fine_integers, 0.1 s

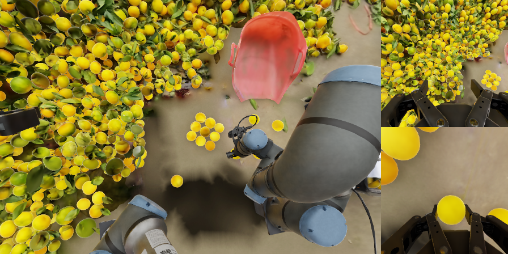R 255 -228 19, -12 -6 -99, 17 -98 4, 56. L 380 378 606, 49 -2 -87, -2 -100 0, 88. Camera 239 94 958, 20 -11 -97, -16 -98 8
25456,-22842,1886,30752,2655,-1928,5586,37973,37774,60649,30305,-337,7889,8759

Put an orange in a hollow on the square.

25523,-22803,2291,30751,2655,-1929,1669,37973,37774,60650,30305,-337,7889,8760
